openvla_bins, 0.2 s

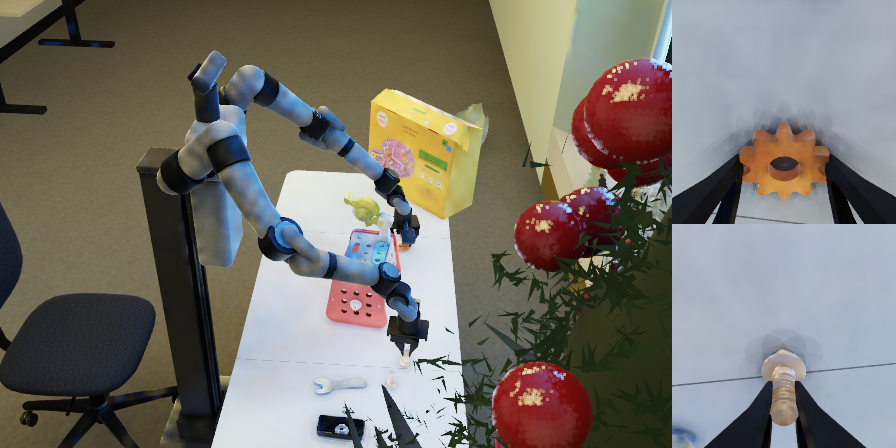R 183 332 1811, 1 82 57, 98 11 -16, 13. L 211 65 2254, 1 83 56, -99 6 -8, 52. Camera 1342, 0 -83 -56

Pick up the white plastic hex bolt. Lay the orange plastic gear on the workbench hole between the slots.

128 128 128 128 128 128 0 128 127 128 128 128 128 33
